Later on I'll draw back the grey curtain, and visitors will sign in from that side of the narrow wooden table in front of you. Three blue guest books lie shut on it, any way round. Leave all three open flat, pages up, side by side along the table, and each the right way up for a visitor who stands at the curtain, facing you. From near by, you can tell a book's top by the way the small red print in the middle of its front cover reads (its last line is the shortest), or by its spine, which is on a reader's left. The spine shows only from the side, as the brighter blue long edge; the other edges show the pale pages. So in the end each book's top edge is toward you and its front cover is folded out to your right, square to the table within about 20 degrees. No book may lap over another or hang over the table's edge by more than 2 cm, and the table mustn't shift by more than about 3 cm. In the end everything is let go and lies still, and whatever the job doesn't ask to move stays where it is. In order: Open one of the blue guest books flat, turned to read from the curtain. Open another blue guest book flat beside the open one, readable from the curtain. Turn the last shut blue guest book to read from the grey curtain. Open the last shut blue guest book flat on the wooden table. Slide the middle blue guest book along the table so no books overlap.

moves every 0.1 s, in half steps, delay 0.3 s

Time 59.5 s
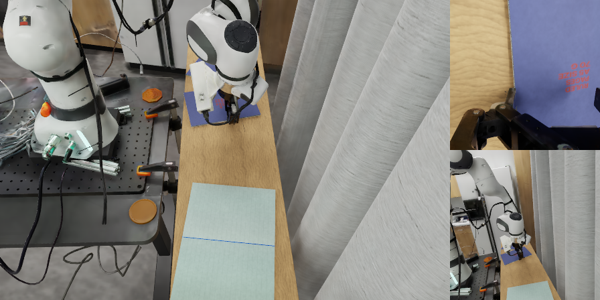C552 R498683426492594534482465592085e448522407

R497486515
R495478517
R495466519
R494456521
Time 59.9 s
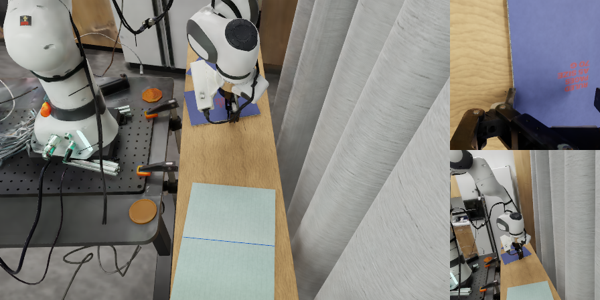C552 R498682427492594534482465592085e448522408

R490446524
R484440525
R479436528
R475432531
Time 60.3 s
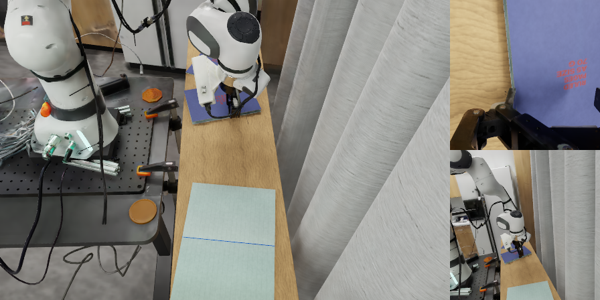C552 R499680429492594533482466592085e446521408

R472432536
R470432538
R469434540
R467436544
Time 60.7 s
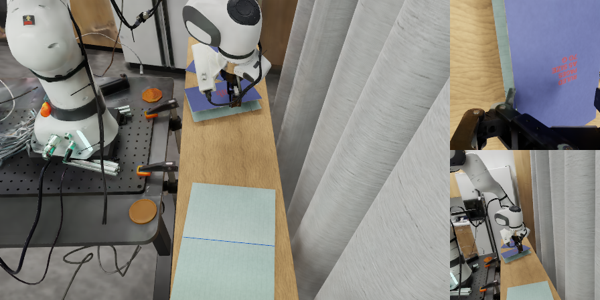C552 R500673434492594532482467593085e440517407

R468440546
R468444546
R470456538
R472468527
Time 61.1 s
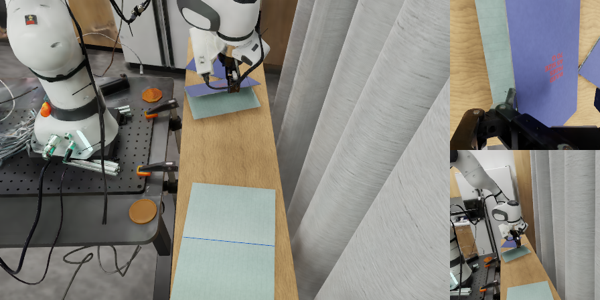C552 R498665440493594532482467593085e432514406

R475478519
R476484514
R478486514
R478488514
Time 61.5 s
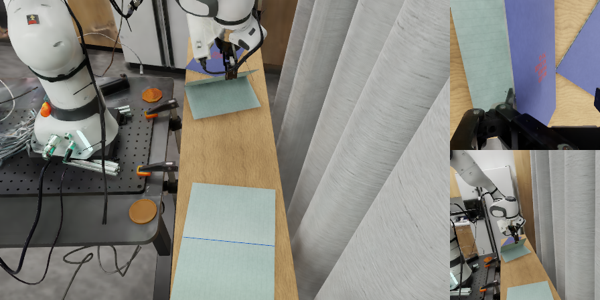C552 R497660446493594533482466592085e427513405

R482488511
R483488507
R486488502
R488488500
